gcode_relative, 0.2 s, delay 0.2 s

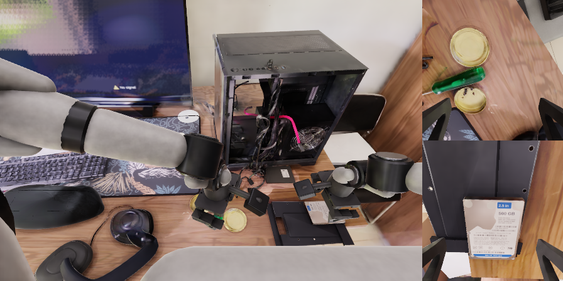R 351 -263 64, -1 -1 -100, 100 6 -1, 89. L 305 40 128, -3 -8 -100, -92 39 -1, 89. Base. Camera 64 60 616, 70 0 -71, 0 -100 0

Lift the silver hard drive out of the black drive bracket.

T1 G91 G1 X2.5 Y0.4 Z-1.1 A-0.1 B-0.4 C0.1 S88.9
T2 G91 G1 X-0.6 Y0.3 Z-0.2 A0.1 B0.1 C-0.2 S89.3
